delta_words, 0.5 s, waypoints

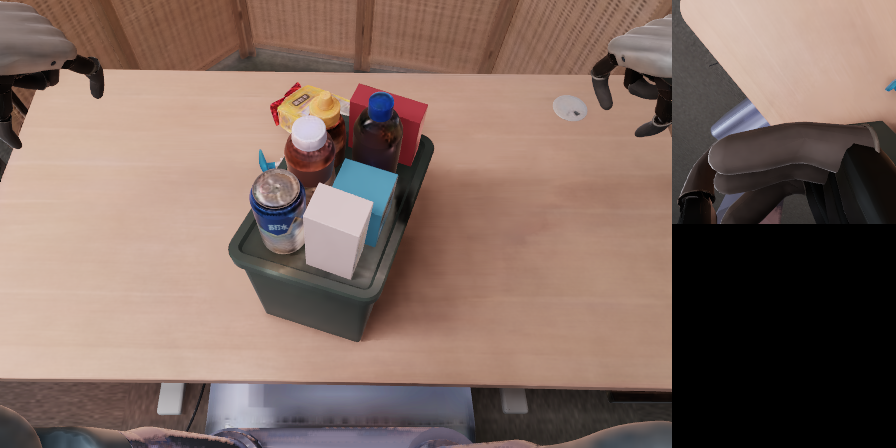R 333 450 392, -8 98 -19, -47 13 87, 41, tips -28 92 115, -46 129 133, -46 75 91, -54 66 71, -70 67 55. L -323 448 392, 0 99 -16, 59 13 79, 95, tips -2 69 137, 9 154 138, 18 75 88, 38 80 89, 57 85 83. Camera 860, 0 87 48, 100 0 0

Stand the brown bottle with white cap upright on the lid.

R right 0 tipaway 0 open 3t500500500i500500500 L left 5 down 1 away 1 tipleft 1 open 5t500500500i500500500r500500500l500500500
